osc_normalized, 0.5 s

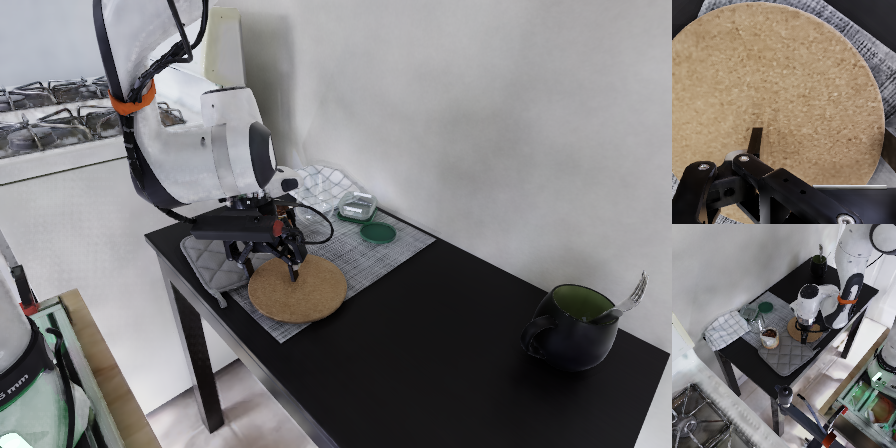R 392 67 20, 10 -15 -98, -55 81 -18, 88. Camera 95 -427 499, 57 62 -53, 75 -66 3

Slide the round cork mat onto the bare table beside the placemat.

[0.001, 0.002, 0.001, 0.000, 0.000, 0.000, -1.00]
